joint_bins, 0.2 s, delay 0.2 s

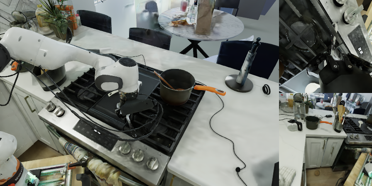R joints -16 23 -62 -114 26 122 -105, 559 163 64, -2 -1 -100, -98 -22 2, 36. Camera 521 -475 820, 11 73 -67, 99 -14 0

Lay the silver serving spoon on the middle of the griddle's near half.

128 128 128 128 128 129 128 0
